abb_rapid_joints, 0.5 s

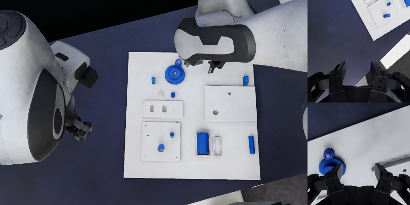R joints -16 21 17 -129 0 139 -7, 495 -216 64, -18 10 -98, -59 -80 3, 58. L joints -5 -27 -10 -141 -6 107 -8, 354 139 316, -13 1 -99, -75 -66 10, 44. Camera 166 19 990, 27 -8 -96, -28 -96 0
T_ROB_R: MoveAbsJ [-15.9,21.0,17.3,-129.0,-0.2,138.6,-7.2], vmax, fine, tool0;
T_ROB_R: g_MoveTo 57.7;
T_ROB_L: MoveAbsJ [-5.4,-26.6,-9.8,-141.0,-6.0,106.9,-8.0], vmax, fine, tool0;
T_ROB_L: g_MoveTo 44.4;

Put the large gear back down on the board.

T_ROB_R: MoveAbsJ [-2.1,21.1,12.3,-134.0,-10.2,154.4,21.4], vmax, fine, tool0;
T_ROB_R: g_MoveTo 57.8;
T_ROB_L: MoveAbsJ [-6.8,-39.5,5.9,-153.2,3.9,111.5,37.1], vmax, fine, tool0;
T_ROB_L: g_MoveTo 44.5;
